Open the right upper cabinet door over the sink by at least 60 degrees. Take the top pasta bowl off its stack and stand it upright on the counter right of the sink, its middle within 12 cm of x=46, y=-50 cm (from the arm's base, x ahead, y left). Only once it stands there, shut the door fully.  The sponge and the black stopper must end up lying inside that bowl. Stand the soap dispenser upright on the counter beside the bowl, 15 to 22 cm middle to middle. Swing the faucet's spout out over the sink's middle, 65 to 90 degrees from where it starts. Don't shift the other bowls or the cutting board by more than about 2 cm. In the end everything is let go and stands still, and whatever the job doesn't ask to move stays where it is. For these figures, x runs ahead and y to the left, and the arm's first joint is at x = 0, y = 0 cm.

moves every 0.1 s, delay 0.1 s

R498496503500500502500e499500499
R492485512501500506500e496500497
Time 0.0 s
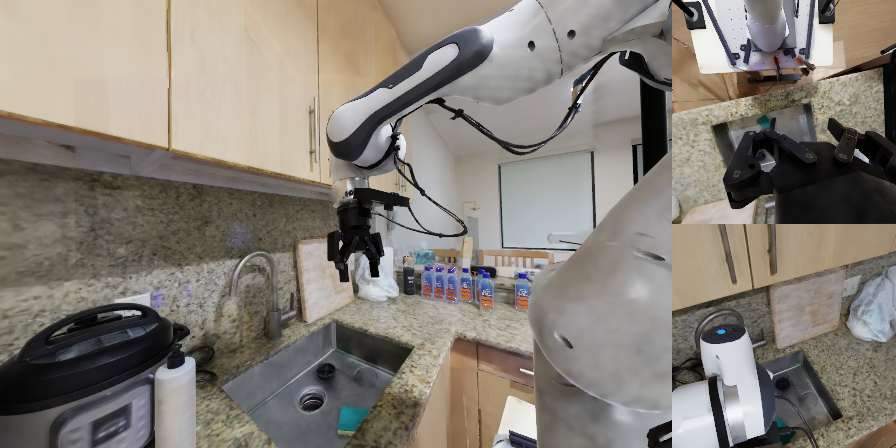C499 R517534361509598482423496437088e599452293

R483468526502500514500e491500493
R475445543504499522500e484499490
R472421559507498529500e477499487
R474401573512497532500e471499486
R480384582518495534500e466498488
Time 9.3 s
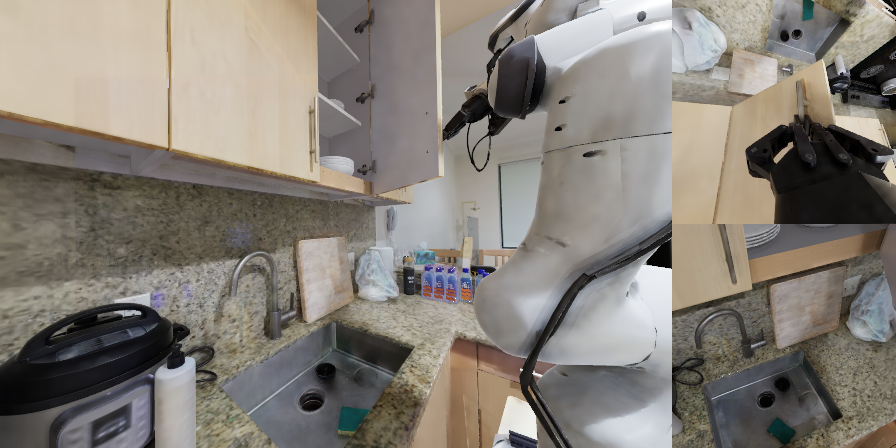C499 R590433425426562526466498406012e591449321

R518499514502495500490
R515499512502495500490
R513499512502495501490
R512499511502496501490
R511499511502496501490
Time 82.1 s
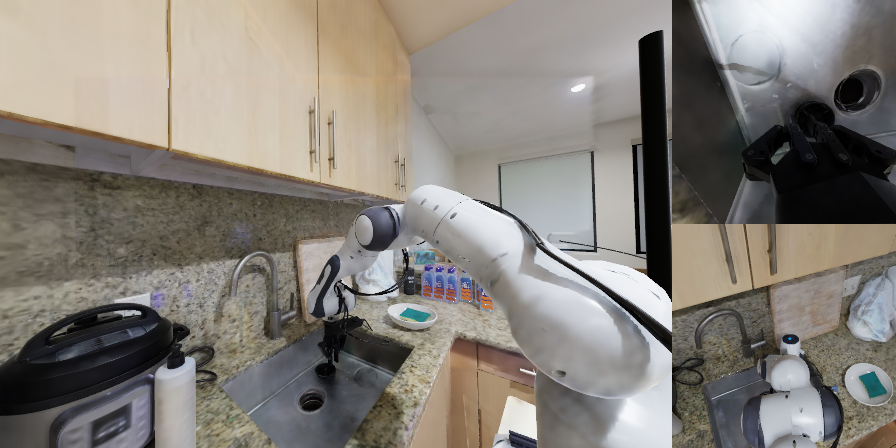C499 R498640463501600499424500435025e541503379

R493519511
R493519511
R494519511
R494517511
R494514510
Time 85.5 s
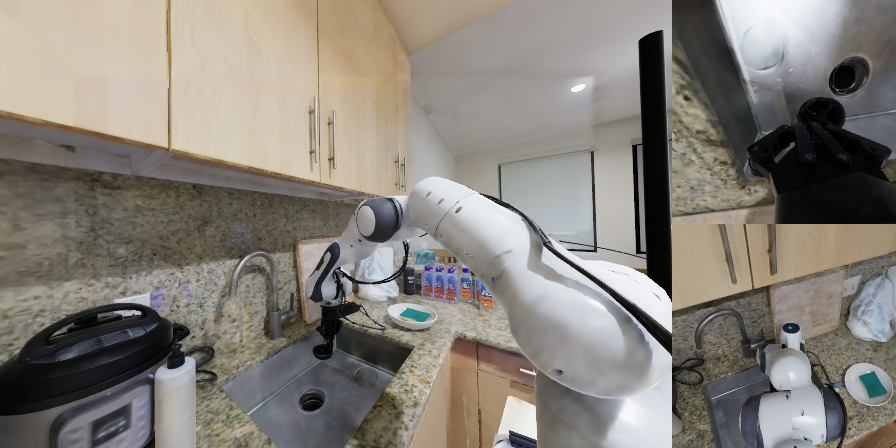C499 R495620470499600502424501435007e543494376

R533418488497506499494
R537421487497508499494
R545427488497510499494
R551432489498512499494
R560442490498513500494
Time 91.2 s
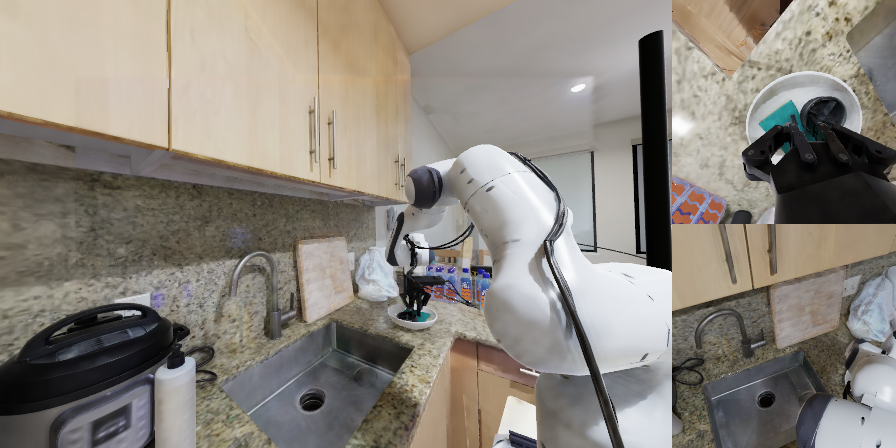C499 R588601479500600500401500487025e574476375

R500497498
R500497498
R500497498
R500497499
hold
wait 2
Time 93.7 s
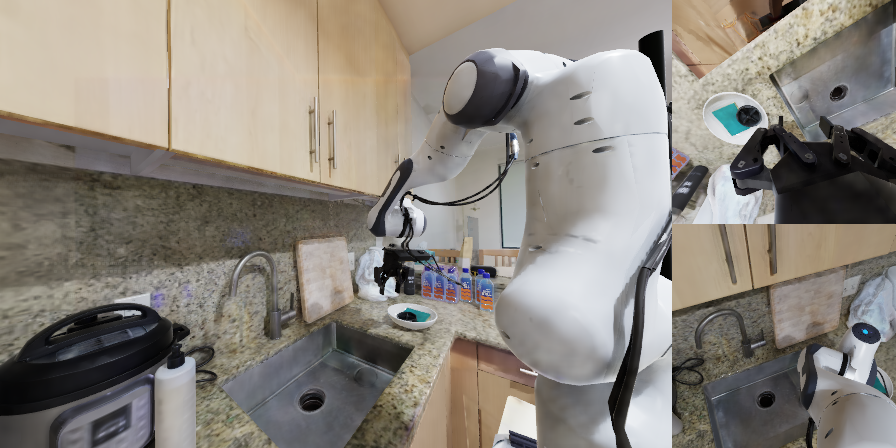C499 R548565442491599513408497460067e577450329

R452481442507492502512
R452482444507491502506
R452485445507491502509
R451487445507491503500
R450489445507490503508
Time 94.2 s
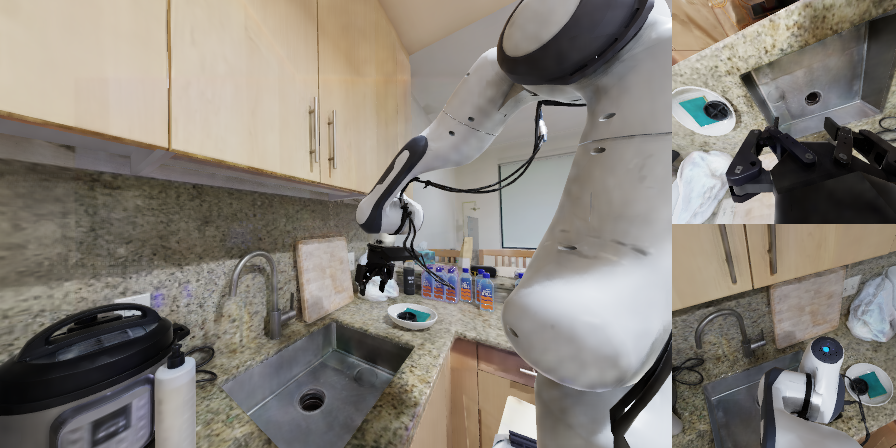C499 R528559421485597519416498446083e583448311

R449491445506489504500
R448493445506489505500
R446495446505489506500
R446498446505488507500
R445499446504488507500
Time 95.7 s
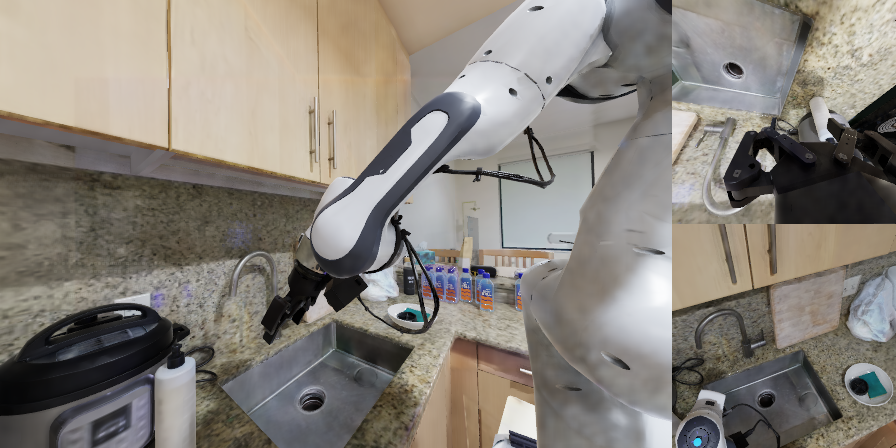C499 R469560358454587519462500408087e588449304

R438508456502485504500
R442508461501487504500
R457506476501491502500
R469505489500495501500
R479503498
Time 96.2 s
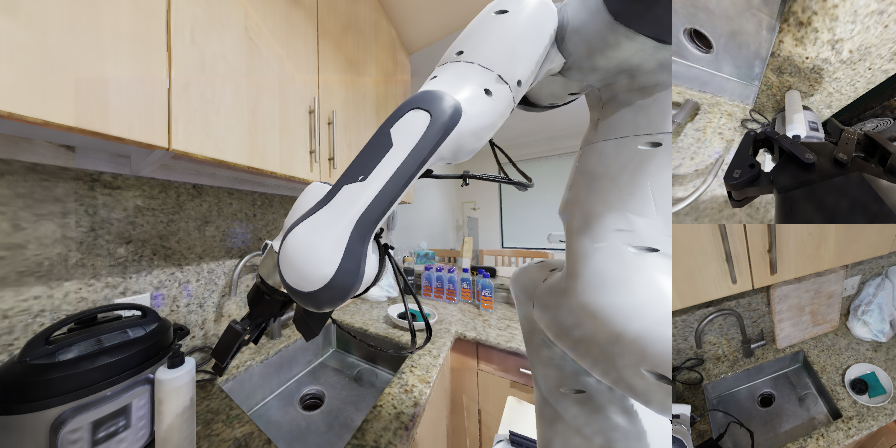C499 R455562344448584514476501403087e580448309

R483501501
R485501500
R486501500
R488501500
R491502500
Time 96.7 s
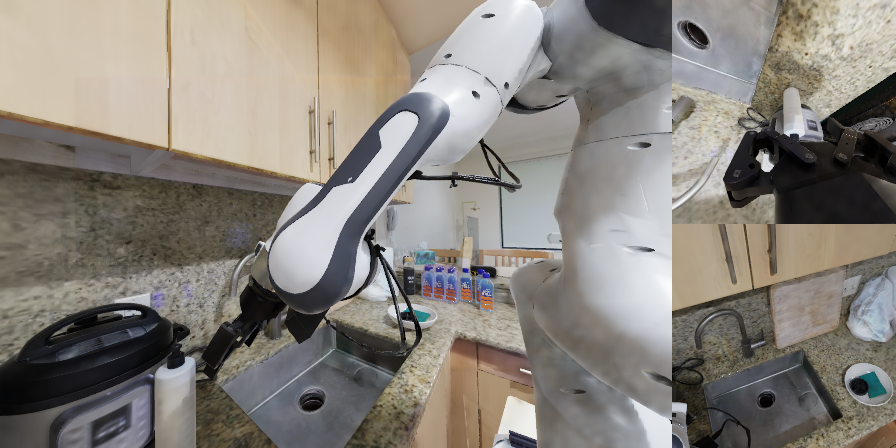C499 R452562344447584513477501403087e577448310

R495501500
hold
hold
R502499500
R502499500
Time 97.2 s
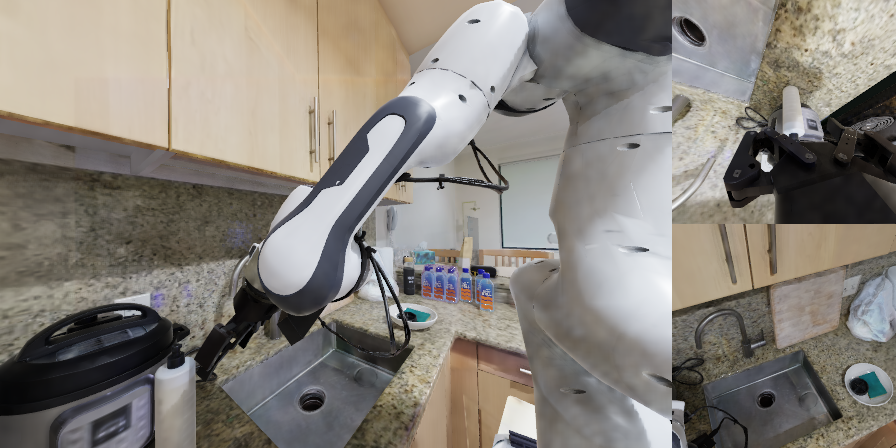C499 R450563344447584513477501403087e574448311

R502499500
R502499500
R502499500
R502499500
R502499499
R502499499
R502499499
R502499499
R502499500
R502499500
R502499499
R503500499
R502500499
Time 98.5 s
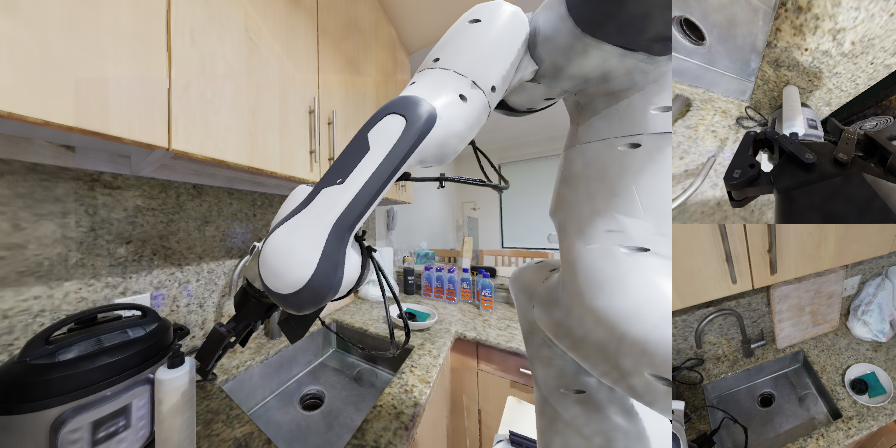C499 R450562344447584513477501403087e575448311

R502501499
hold
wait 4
R486505503
R473510506
R460515509
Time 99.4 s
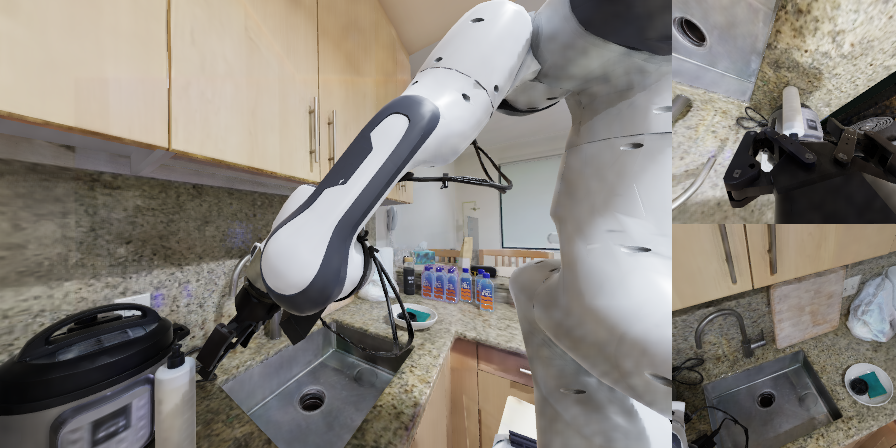C499 R450562344447584513478501403087e573448312

R449521514
R448524515
R449526515498502500500
R453526513497502501500
R461521511497502501500
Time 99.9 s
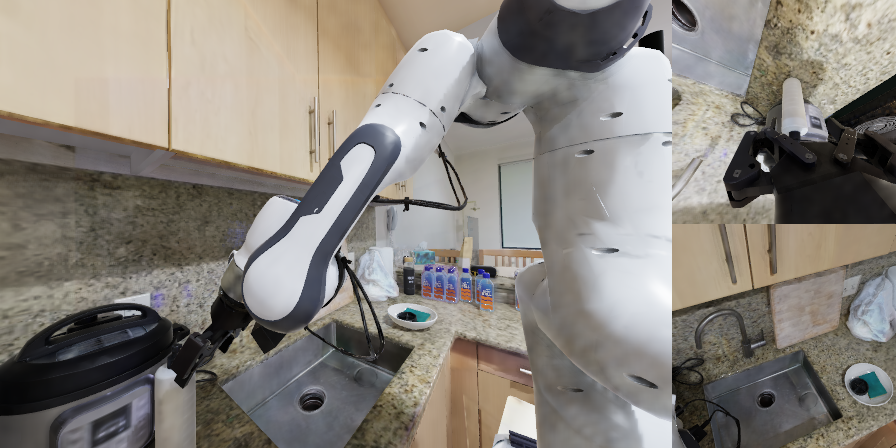C499 R437568347447584513479502402087e561450317

R466519511498502501500
R470516510
R473515508
R477512506
R479511505
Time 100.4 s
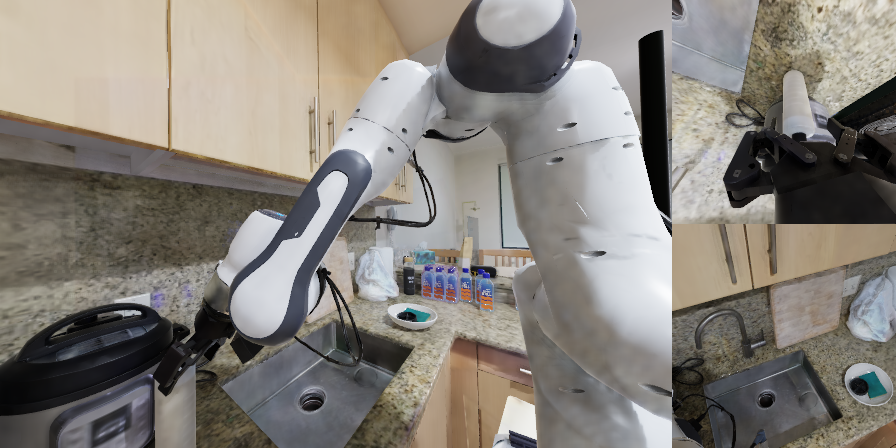C499 R430572349447584513478501402087e552453322

R481511505
R481511506
R481512506
R481512506
R482511505
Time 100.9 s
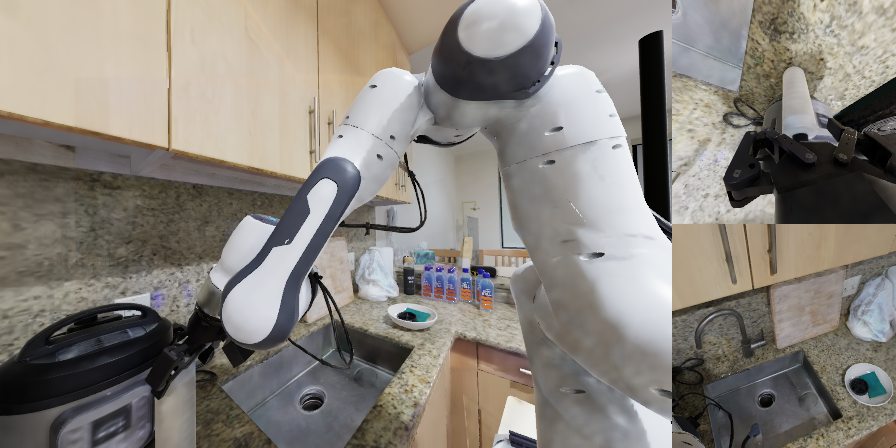C499 R427574349447584513478501402087e549455323

R485509505
R487508504
R489507504
R490506504
R490506504499502500460
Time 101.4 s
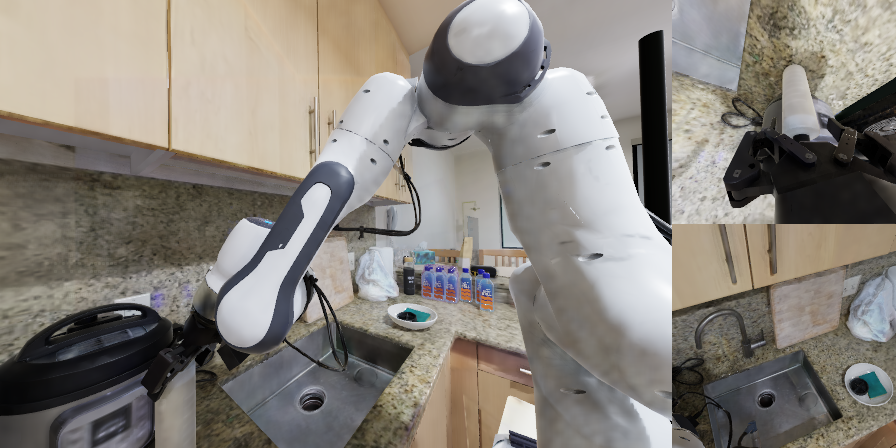C499 R425574350447584513478501402087e547456324

R491506503499501500460
R493505502499501500460
R496503501500501500460
R499501501500500500460
R502502499500500500460
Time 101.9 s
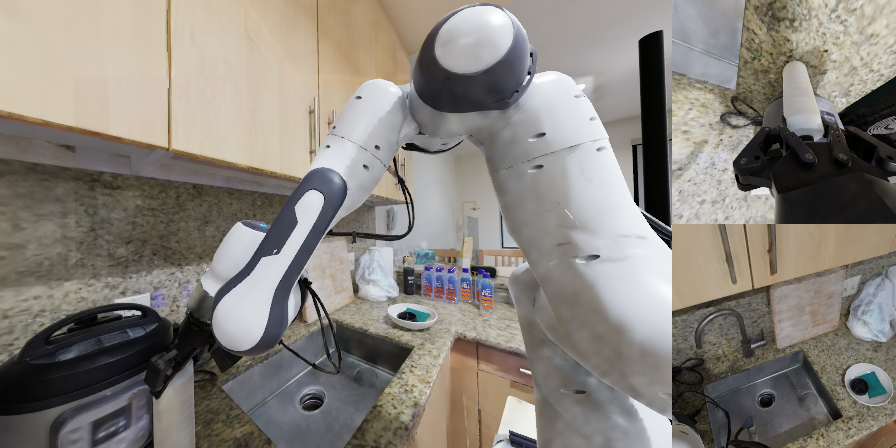C499 R423576351447584513477500403056e545457325

R502502499500500500460
R502502499500500500460
R502502499
R502502499
R502502499
R502502499
R503502499
R503502499
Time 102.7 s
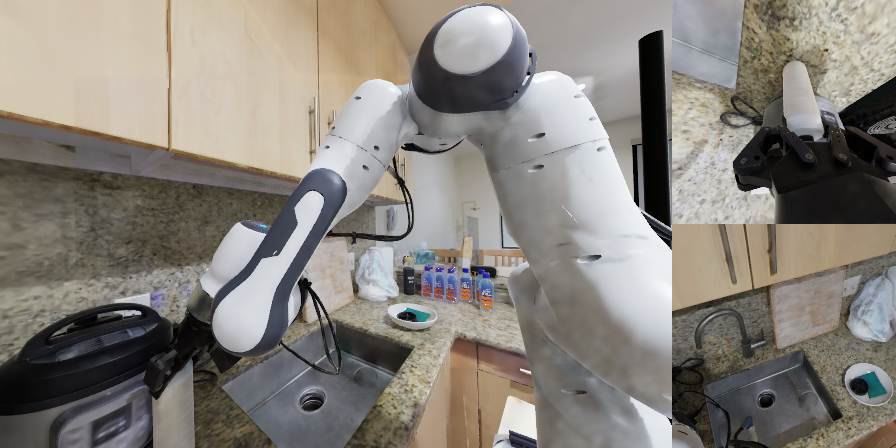C499 R422576351447583513477500403056e545457324

R503502499
R503502499
R503502499
R503502499
R503502499
R503502499
R506488498
R510474497
R528465493
R546455490
R564450497501501500490
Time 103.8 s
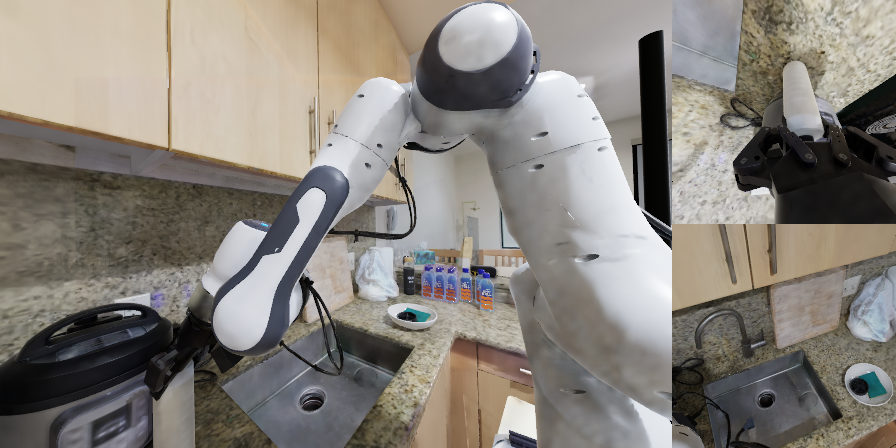C499 R426574349447584512475498403056e549455323

R576450505503502500490
R577457524503506500490
R573464540503509500490
R565471555503512500490
R558476563503513501490
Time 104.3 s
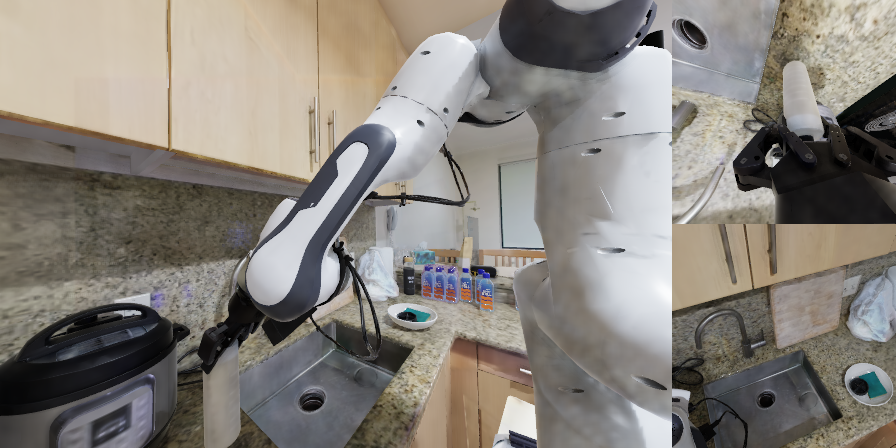C499 R449566357450585517465499406056e566449316

R552478566502514501490
R549479565502514501490
R546479564502514501490
R545478564502514501490
R544478564502514501490
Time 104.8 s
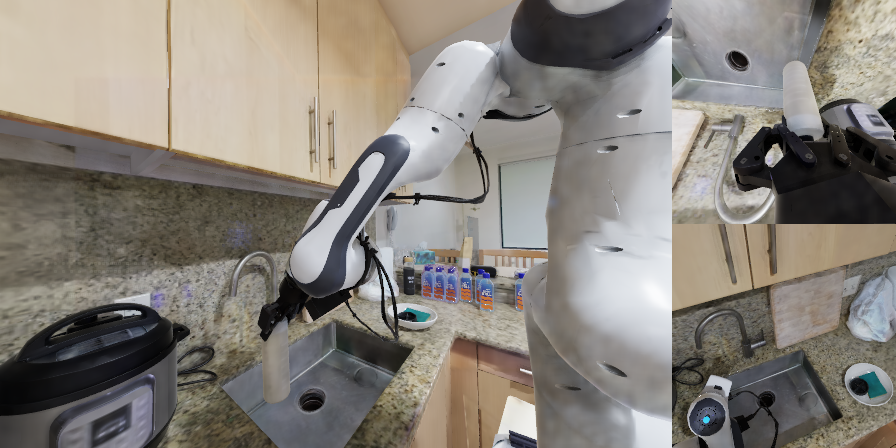C499 R467566383455585528446499416056e573448316

R544478564502513501490
R544478564503513501490
R544479564503513501490
R542479565503512501490
R540479567502512501490
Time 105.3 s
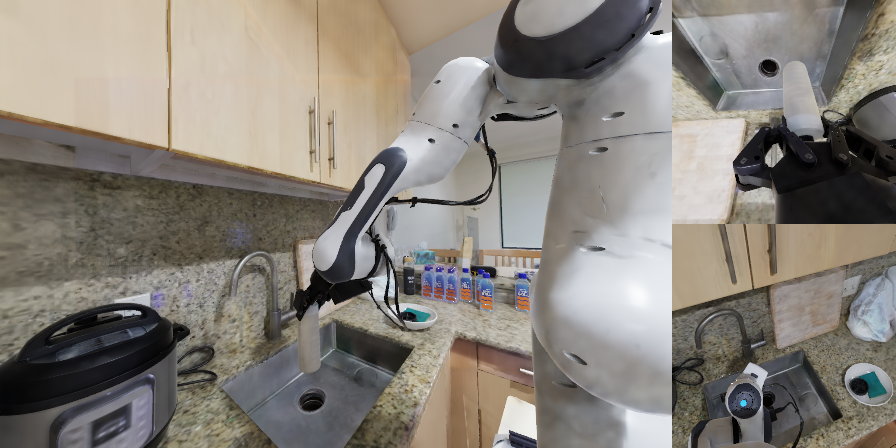C499 R484566406462585537430499429056e574448318

R537480569502512501490
R536482572502511500490
R536483573502511500490
R536485574502510499490
R536485574502510499490
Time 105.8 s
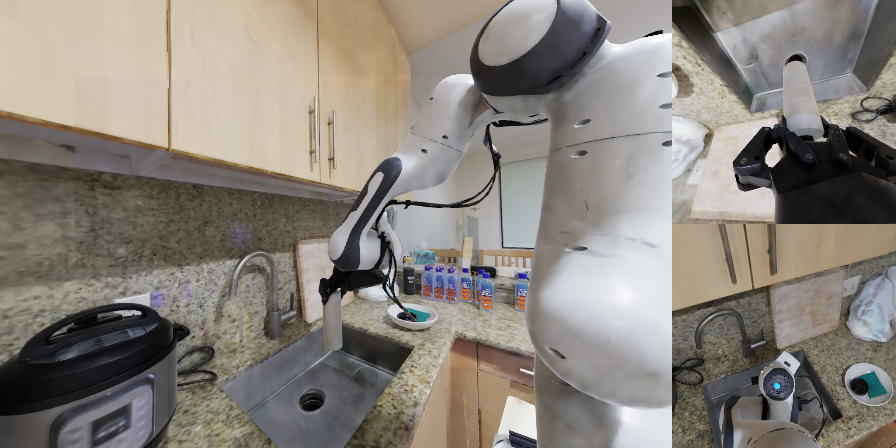C499 R501564430469584544418499443056e573449324

R535485574502509500490
R535485575502509500490
R535485575502509500490
R534485575501509500490
R534484576501509501490
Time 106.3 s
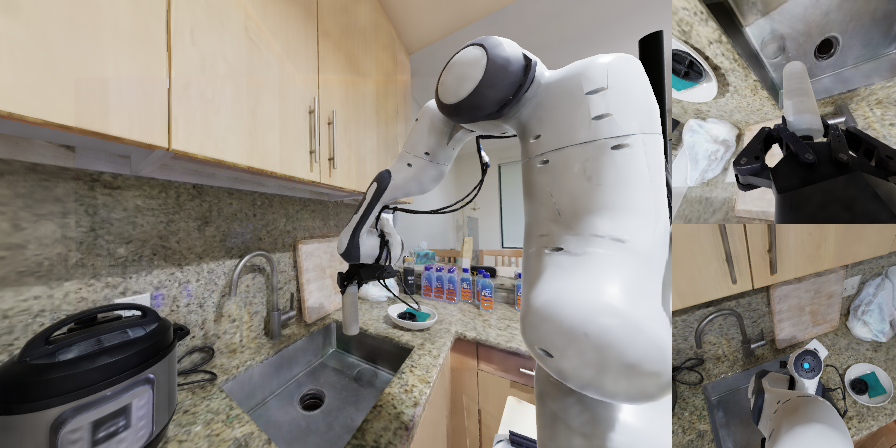C499 R517565454478585548410501457056e569452335

R534484576501509501490
R534484577502509502490
R534484577502510502490
R534484577501510502490
R529484570501508502490
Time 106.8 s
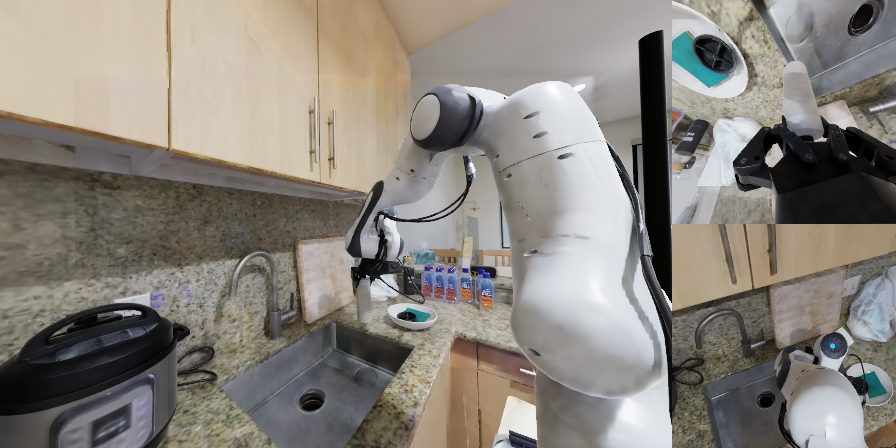C499 R533566478486585551404502471056e565457347

R524483564501507502490
R512482546501505503490
R502481531501503503490
R495480518501501504490
R492479512501500504490
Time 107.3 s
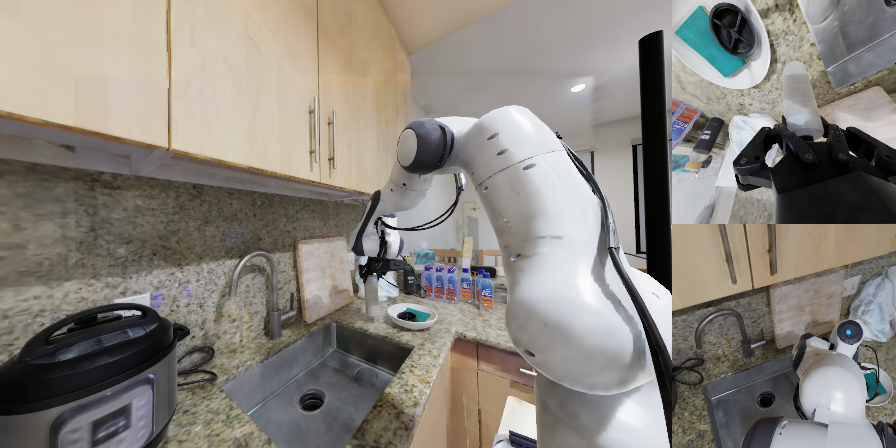C499 R541567492490585552403503477056e562462356

R493478509501500504490
R493478508501500504490
R495481506501500503490
R497486503
R499492499
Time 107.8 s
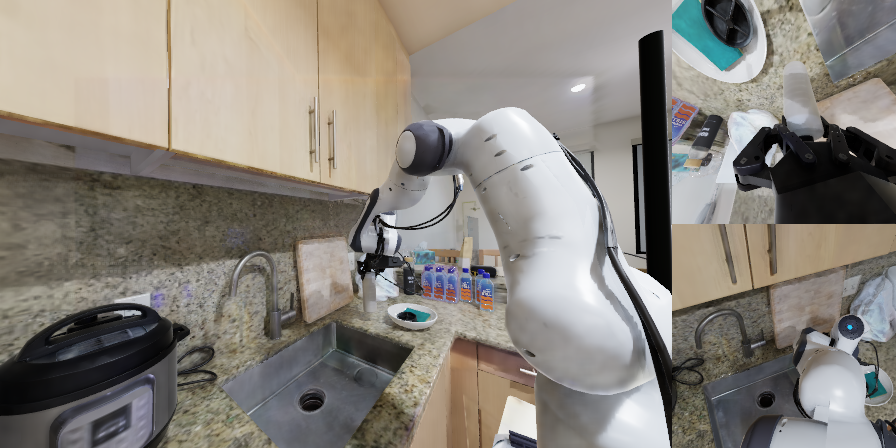C499 R539562495488584553402501478056e562462356

R501496497
R502499496
R502500496
R501501496
R501501496
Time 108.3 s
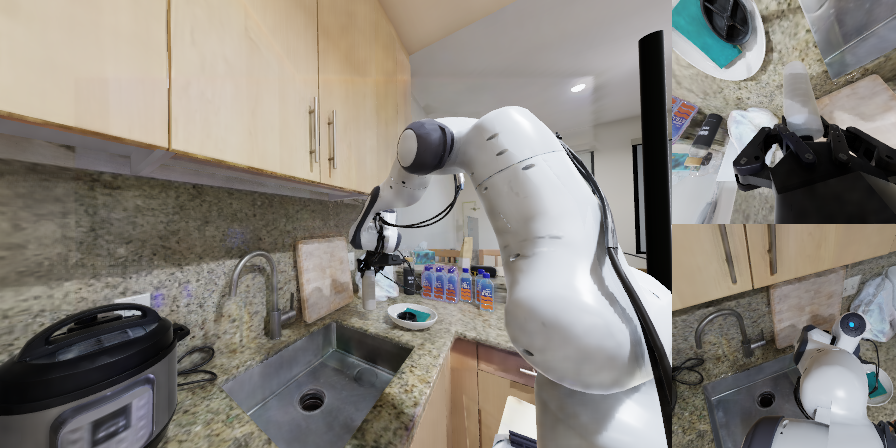C499 R539561494488584553403500478056e563462356

R501501496
R501501497
R501500498
hold
hold
hold
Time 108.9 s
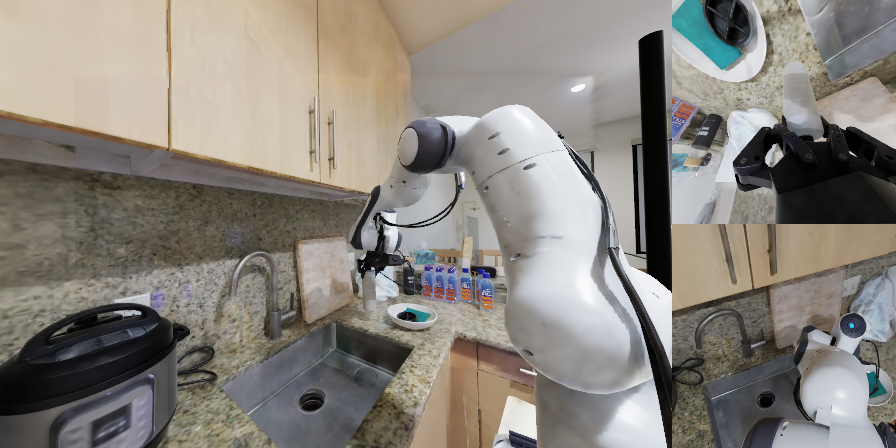C499 R539562494488584553403500477056e563462356

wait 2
R500511501
R500520501
R500523502
R501525505
R501524507
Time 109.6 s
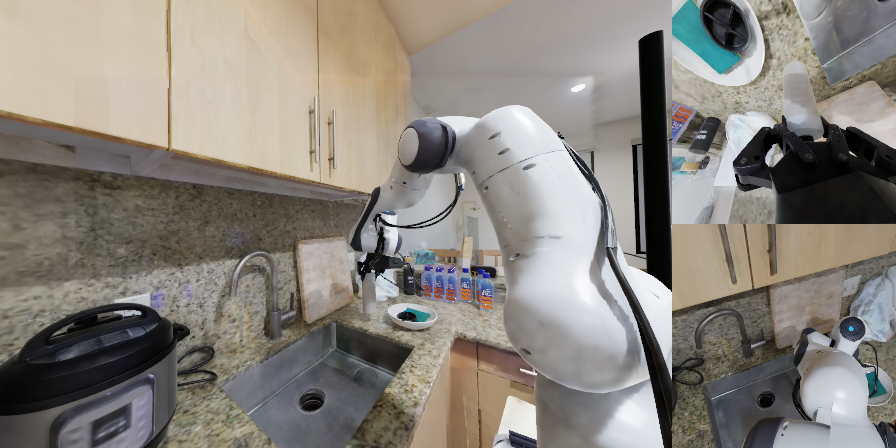C499 R539566492487585552403499477056e563462356

R501519508
R501517509
R501515509
R501514509
R501515509
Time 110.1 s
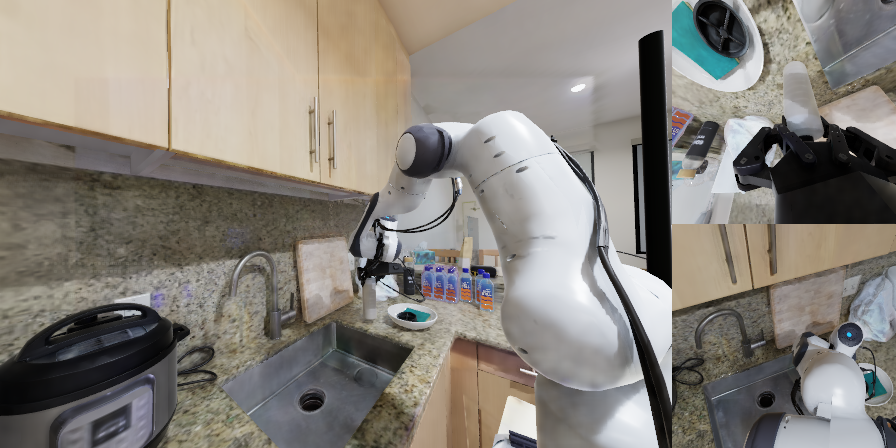C499 R539571492487585552403500477056e563464359

R501515508
R500516508
R500513508
R501510508
R501508508
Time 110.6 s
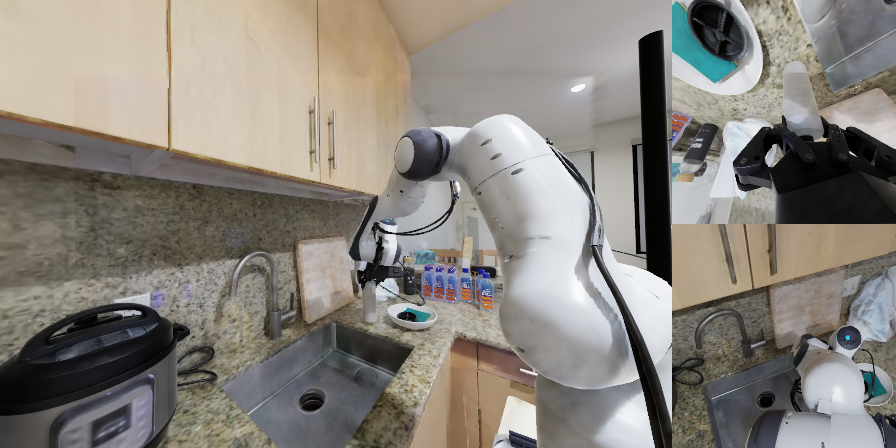C499 R539574492487585552403500477056e562465360

R501506509
R501505508
R501505508
R500505508
R500504507
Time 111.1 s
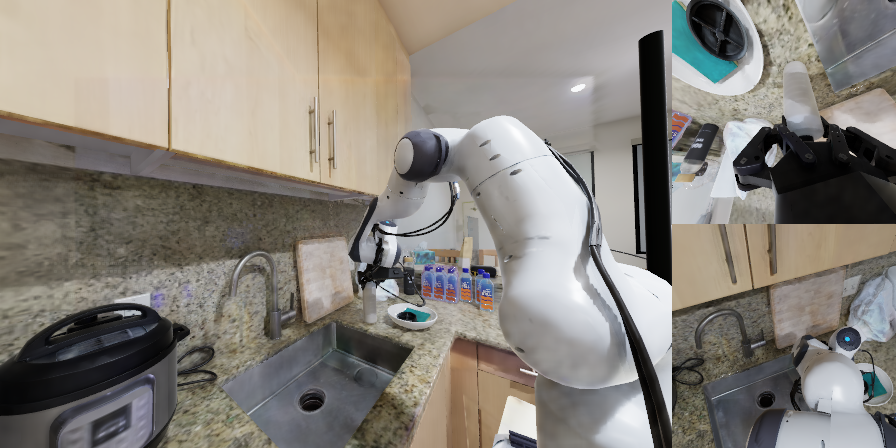C499 R540575492488584553403500477056e562466361

R499502506
R499500505
R499499503
hold
hold
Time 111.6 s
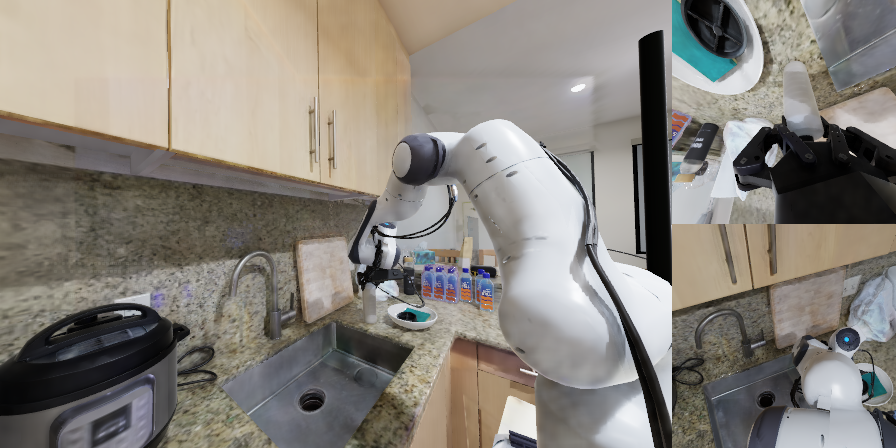C499 R539575494488584553403500477056e562467362

hold
hold
hold
R500500499500500500533
R500500499500500500533
R500500499500500500533
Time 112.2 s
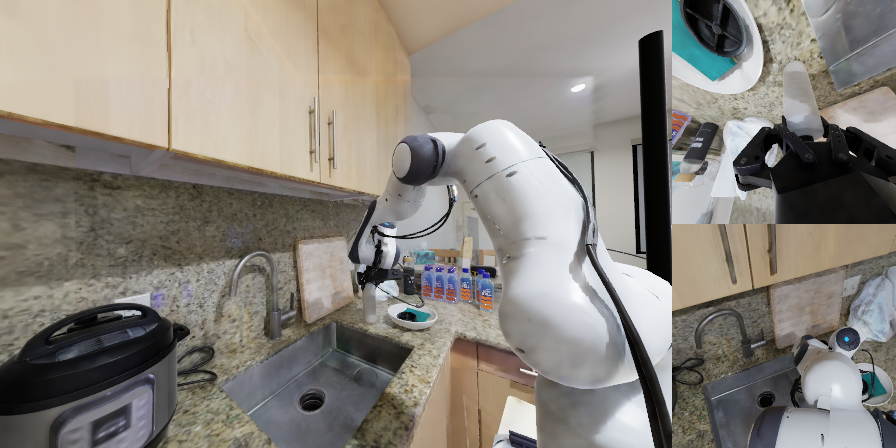C499 R539575495488583554403500477064e562467362

R500502497499500500524
R501505495498500500515
R501506494498500500506
R501506494
R501506494
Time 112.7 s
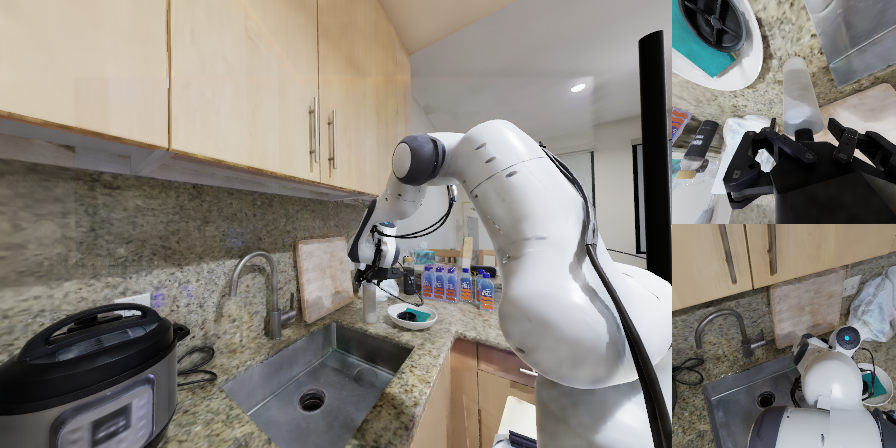C499 R539574495488583554403500478088e562467362

R501505495
R500503496
R500501498
hold
hold
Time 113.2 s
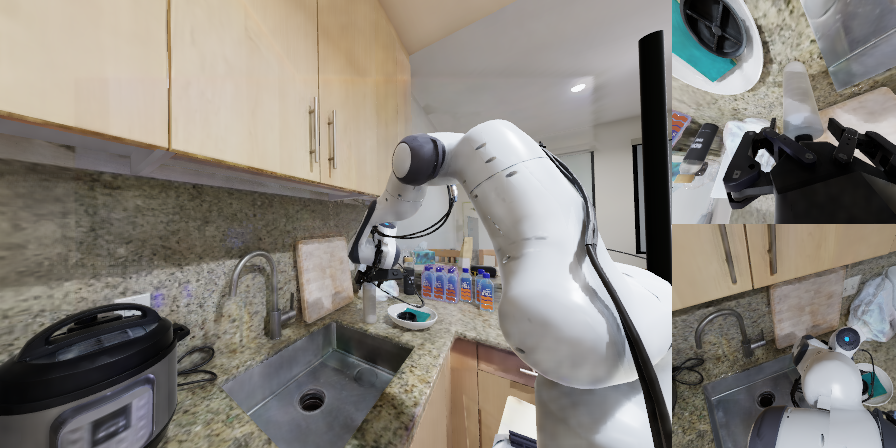C499 R539576494488584553403500477088e562465360

R503489486499500500500
R506480472497500500500
R506468454496500499500
R504458440495500499500
R486459434496500499500
R470464432
R456475438499501501500
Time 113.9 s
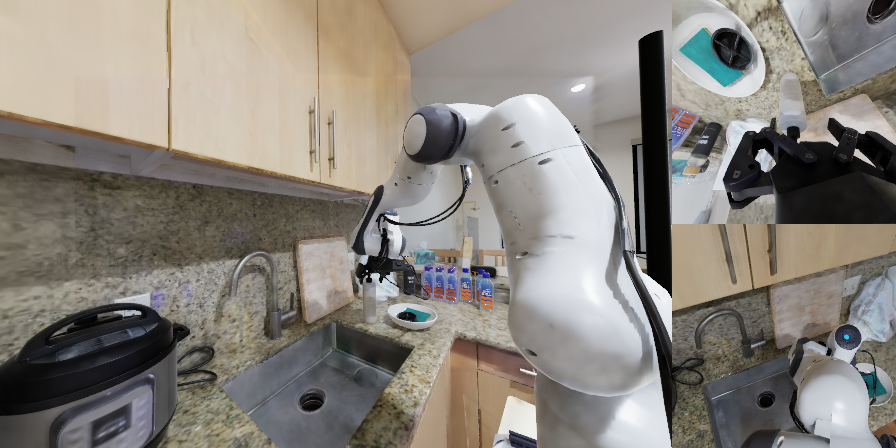C499 R537563479489586549403502475088e565457348

R450483445
R449488453501502502500
R451489459502502502500
R451489462503502502500
R451488464503502502500
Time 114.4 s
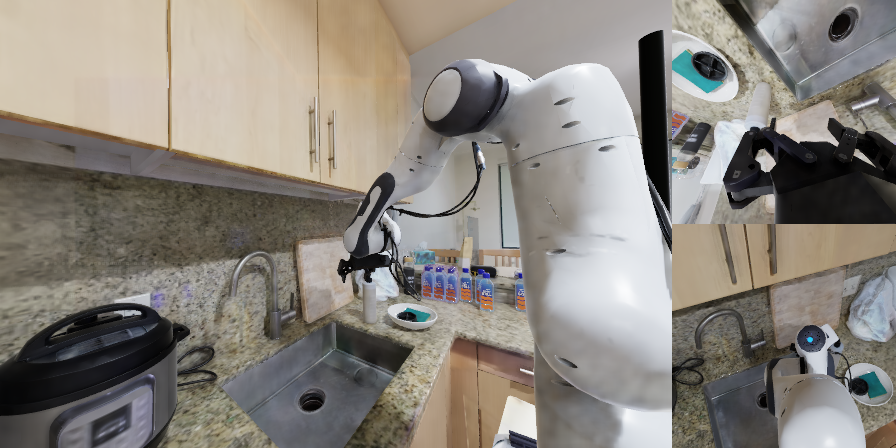C499 R516558461488586550404501473088e568452336

R449488464503502503500
R447488463503502503500
R444488460503502502500
R441489458503502502500
R439489457503502502500
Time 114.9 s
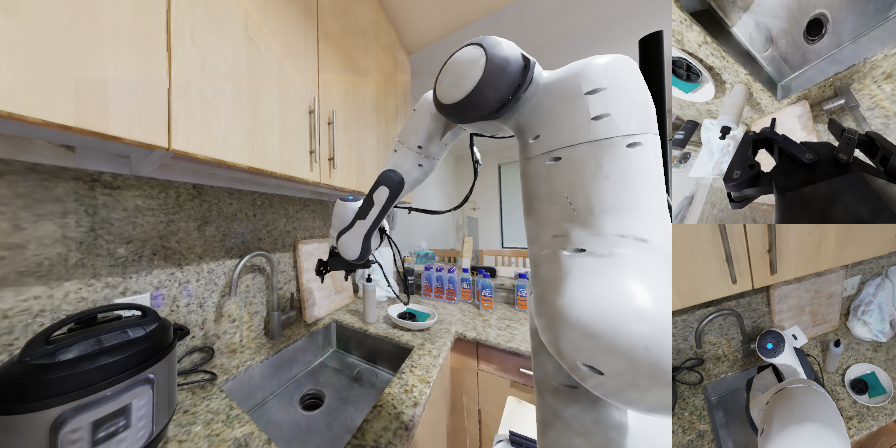C499 R495555447485584553404501472088e568451332

R438488459504502502500
R437488461505503502494
R436488463505503502494
R436489463505503502493
R435491464505503502500
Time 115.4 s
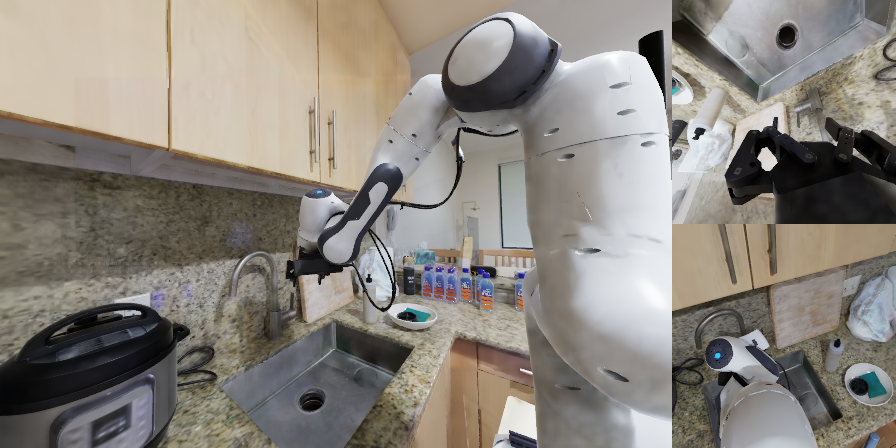C499 R470551427484582555404500472081e565451328

R434493465506503502495
R432495466506503502500
R430497467506503502500
R428497468506503502500
R427497468506503502500
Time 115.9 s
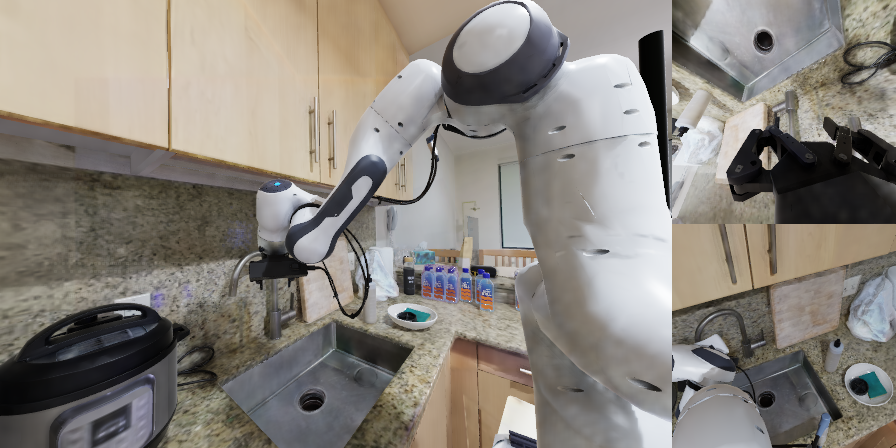C499 R450549412484579559404501473077e559452326

R426498468506503502500
R432498473505502502494
R438499477505502503494
R456500489505502503495
R471501499504503502500
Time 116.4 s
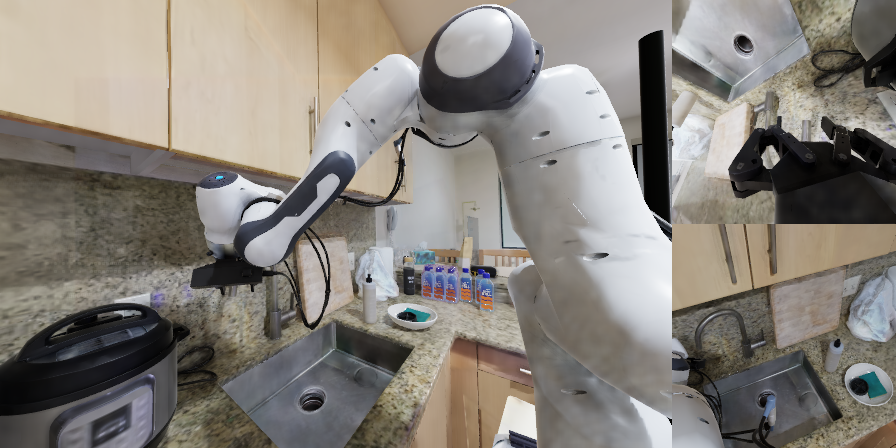C499 R430547399483577561404501473070e549455326

R482501505503502502500
R487500507503502502500
R489500505503502502500
R490501505503502502500
R491502504502501502500
